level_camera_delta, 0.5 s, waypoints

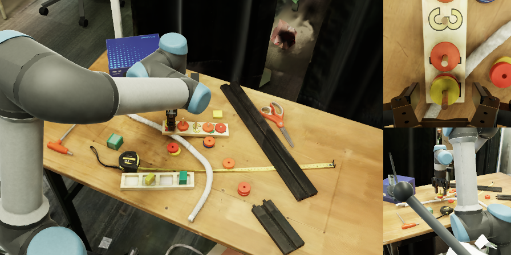R -64 976 929, -5 100 -4, -1 -4 -100, 60. Camera 1033, 0 74 68, 100 0 0

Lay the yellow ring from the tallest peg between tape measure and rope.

R498502500500500500499
